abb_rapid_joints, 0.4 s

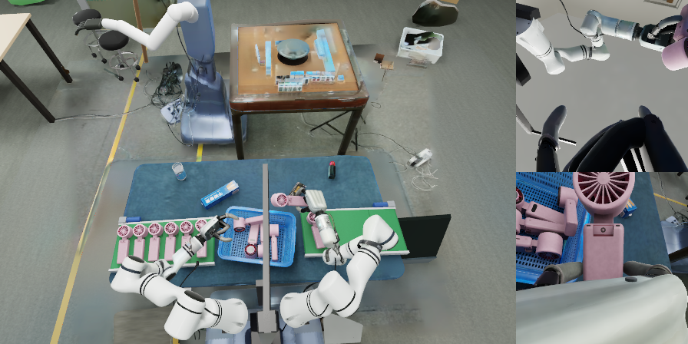R joints 48 -72 2 -115 -46 86 -17, 447 -190 230, 35 63 -69, 92 -9 38, 45, tips 0 92 126, -13 127 154, -14 79 84, -31 80 76, -48 86 70. L joints -34 -79 -1 -83 106 69 -84, 326 102 265, -22 -85 47, 94 -31 -12, 87, tips 19 71 141, 32 151 146, 27 79 92, 41 82 80, 57 89 63. Camera -125 12 1394, 54 -3 -84, -8 -100 -2
T_ROB_R: MoveAbsJ [47.6,-71.7,2.0,-115.2,-46.0,86.3,-17.1], vmax, fine, tool0;
T_ROB_R: g_MoveTo 44.6;
T_ROB_R: Set_thumb [-0.3,92.3,125.7];
T_ROB_R: Set_index [-12.6,127.1,154.1];
T_ROB_R: Set_middle [-14.2,79.4,83.9];
T_ROB_R: Set_ring [-30.9,80.0,75.9];
T_ROB_R: Set_little [-47.9,85.6,69.7];
T_ROB_L: MoveAbsJ [-33.7,-78.9,-1.4,-82.9,106.1,69.3,-84.2], vmax, fine, tool0;
T_ROB_L: g_MoveTo 87.5;
T_ROB_L: Set_thumb [19.2,70.6,140.7];
T_ROB_L: Set_index [31.7,150.6,145.5];
T_ROB_L: Set_middle [27.4,78.8,92.4];
T_ROB_L: Set_ring [41.2,81.7,80.5];
T_ROB_L: Set_little [57.2,89.1,63.3];

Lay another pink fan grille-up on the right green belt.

T_ROB_R: MoveAbsJ [47.8,-69.6,13.3,-123.1,-14.8,90.0,-20.2], vmax, fine, tool0;
T_ROB_R: g_MoveTo 0.0;
T_ROB_R: Set_thumb [-0.3,92.2,125.8];
T_ROB_R: Set_index [-12.6,126.8,154.0];
T_ROB_R: Set_ring [-30.9,80.0,76.0];
T_ROB_L: g_MoveTo 93.0;
T_ROB_L: Set_thumb [19.1,70.8,140.6];
T_ROB_L: Set_index [31.7,150.3,145.6];
